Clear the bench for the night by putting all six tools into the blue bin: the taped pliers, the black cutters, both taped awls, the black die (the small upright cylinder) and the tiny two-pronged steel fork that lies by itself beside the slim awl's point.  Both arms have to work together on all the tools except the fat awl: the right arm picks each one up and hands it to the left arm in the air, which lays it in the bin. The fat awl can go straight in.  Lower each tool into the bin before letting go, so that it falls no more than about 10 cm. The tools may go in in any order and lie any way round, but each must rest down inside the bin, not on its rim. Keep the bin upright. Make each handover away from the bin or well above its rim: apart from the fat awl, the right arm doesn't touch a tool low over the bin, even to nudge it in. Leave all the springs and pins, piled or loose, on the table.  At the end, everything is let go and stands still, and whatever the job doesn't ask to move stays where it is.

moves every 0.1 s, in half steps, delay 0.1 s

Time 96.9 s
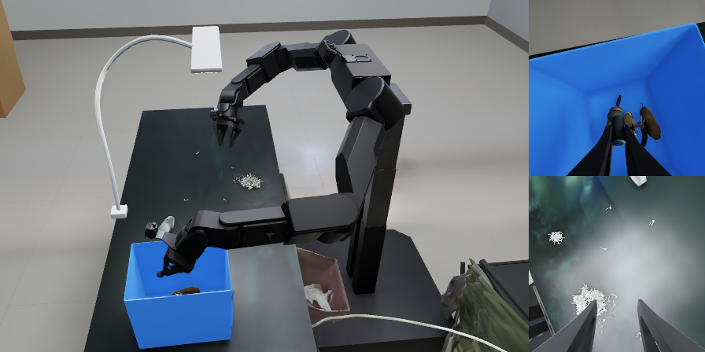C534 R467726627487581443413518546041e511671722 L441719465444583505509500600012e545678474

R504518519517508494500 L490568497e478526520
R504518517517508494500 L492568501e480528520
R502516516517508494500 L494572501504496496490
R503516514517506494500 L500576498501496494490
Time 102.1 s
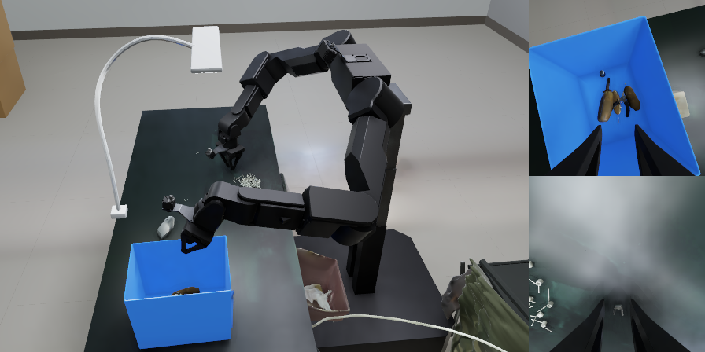C534 R470761647500600500434500575025e501678709 L454703472450586507514500599032e556673469

R500504500
hold
R500504500
hold
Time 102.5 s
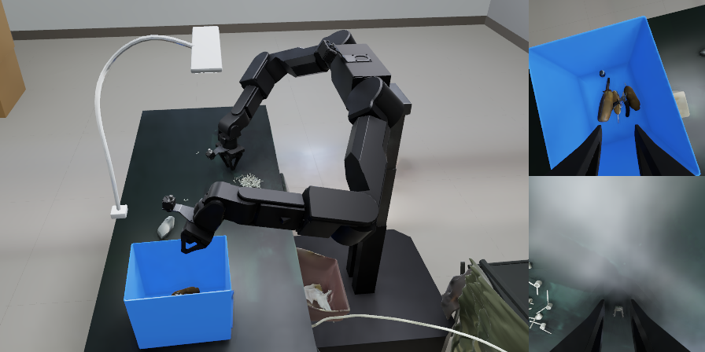C534 R470762647500600500434500575025e501678709 L454703472450586507514500599032e556673469

R500504502
R500504502
R500500500
hold
R500498500
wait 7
R500500500500500500495
R498500502500500500495
R498500500500500500495
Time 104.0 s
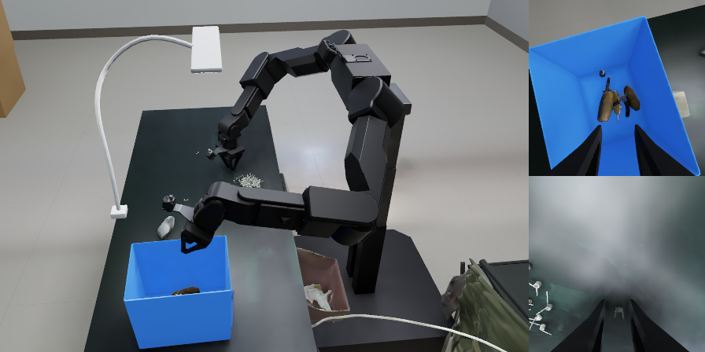C534 R470762647500600500434500575023e501678709 L454703472450586507514500599032e556673469

R500500500500500500495
R500500500500500500495
R500500500500500500495
R500500500500500500495
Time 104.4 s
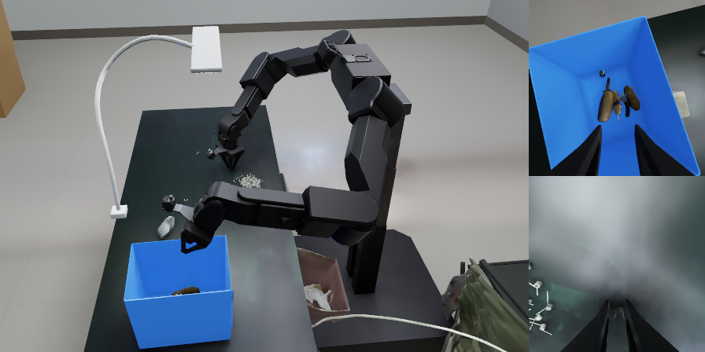C534 R470762647500600500434500575015e501678709 L454703472450586507514500599032e556673469

R500500500500500500495
R500500500500500500495
R500500500500500500495
R500500500500500500495
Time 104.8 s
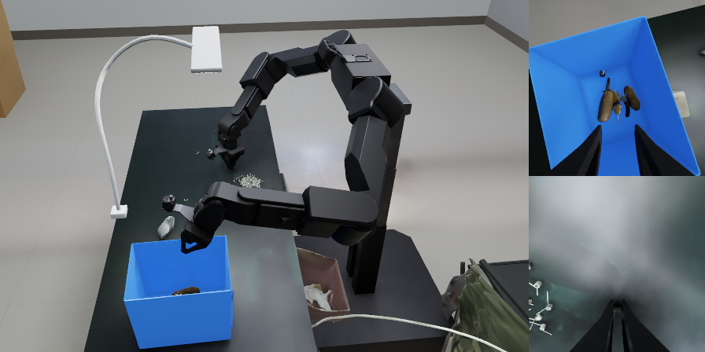C534 R470762647500600500434500575008e501678709 L454703472450586507514500599032e556673469

R500500500500500500495
R500500500500500500495
R500500500500500500508
hold
hold
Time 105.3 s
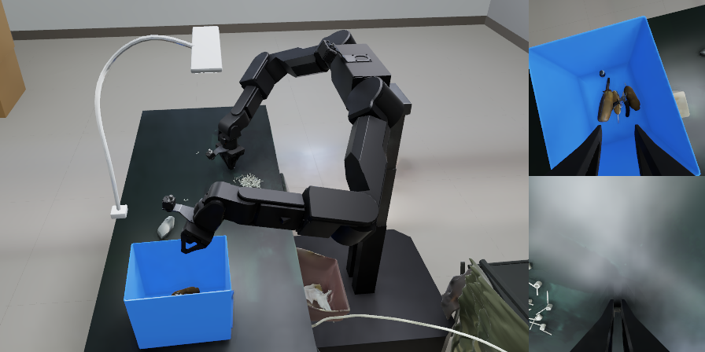C534 R470762647500600500434500575007e501678709 L454703472450586507514500599032e556673469

hold
R500476500 L499498512502504502500
R500452500 L500496520502508504500
R495432493494498503500 L501496534503512506500
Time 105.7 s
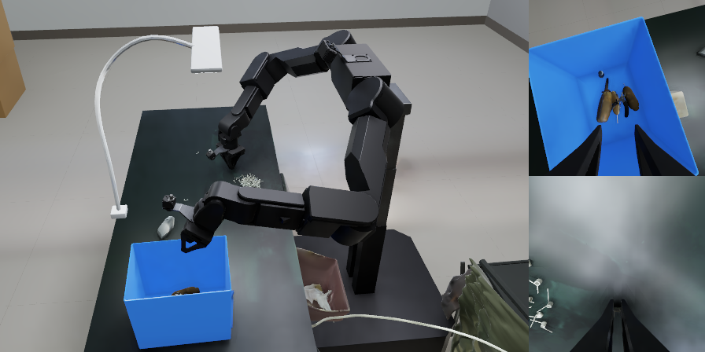C534 R472761647502600501434501575007e501678709 L454703473450586509516500599032e556673469

R484422494489498509500 L502496540503514508500
R482428494485496511500 L503500547503518508500
R489440487481492510500 L505502551503518508500e512498497
R490450483479492510500 L505498551503518510500e510498497
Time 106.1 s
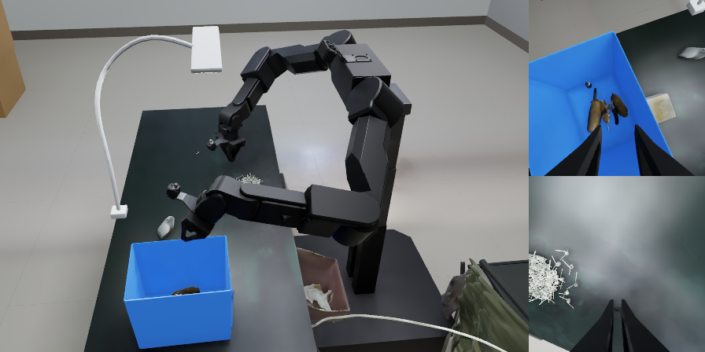C534 R471751643499600493430504572007e502674712 L453700482445582516527499596032e557673469

R487454485481494510500 L509502551503518508500
R485458486481494510500 L507506553505518509500
R487458485479494510500 L506504555505518509500
R487460487481494510500 L504502555507518509500
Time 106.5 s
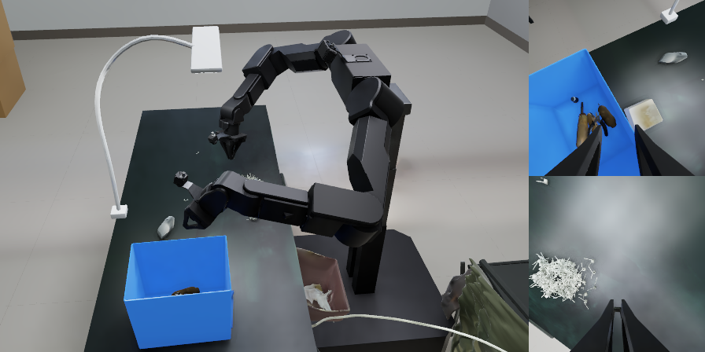C534 R471745638495598479425510565007e504672715 L454699491441577525538499592032e559673468

R489462487481494510500 L504502559507520511500
R489464485481494508500 L506506557509518509500
R491464487481494508500 L508506561509518507500
R491466487481494510500 L506508563509518507500
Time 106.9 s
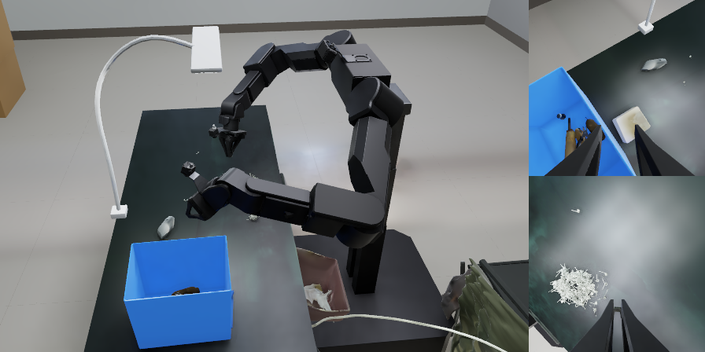C534 R470739632491593465420514559007e506671717 L455697500439571535549499587032e559674469

R493466489481494508500 L505508565511520509500
R495468489481494506500 L508510563513520507500
R493470489481494508500 L510512561514518505500
R493472489481494508500 L508510561513518507500
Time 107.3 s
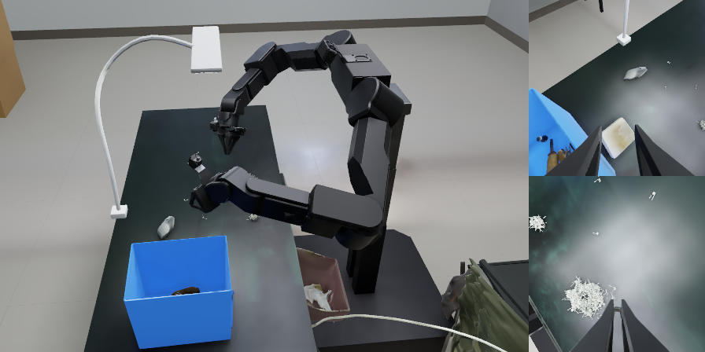C534 R469733627488587451415517550008e507670718 L456697511440565547560497580032e559677469

R495476491481494506500 L510510563513518507500
R493476491481494506500 L510512561514516505500
R488478495483496506500 L510510561514518505500e490540517
R486478495483498506500e513510509 L510510561513518507500e488540519
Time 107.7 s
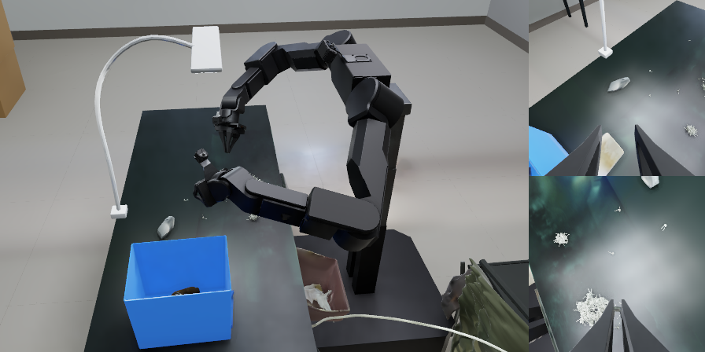C534 R469728621489578438410519540008e508671719 L458697521443558559569495572032e558680471

R489476493481496506500e513512507 L508510561515518508500
R489476491481496506500 L512512558514518505500
R485476490483496506500 L508512557514516505500
R487476487481494508500 L510514559514516505500
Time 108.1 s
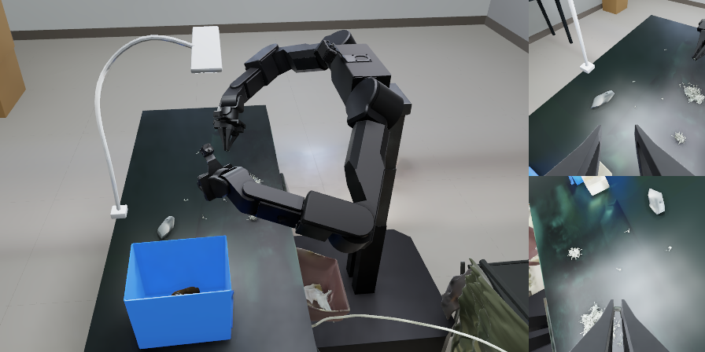C534 R469723617489568428408520532008e509673719 L460696532448549570578495562032e556685474

R487478485481494508500 L510514561514518505500
R490480481483494506500 L512516560512518505500
R490476477481494508500 L510516559512516505500
R490474475481492508500 L510516557512516503500
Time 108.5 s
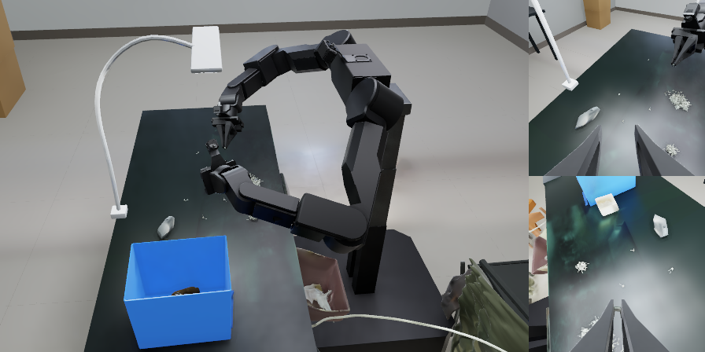C534 R468718613490557419405519524008e508673719 L462696542454540579585495552032e553690477

R492478479481492506500 L510518559512518503500
R488476479481494508500 L508516559514518503500
R488476479481494506500 L504516555514516503500
R490476477481492506500 L504514555512514505500
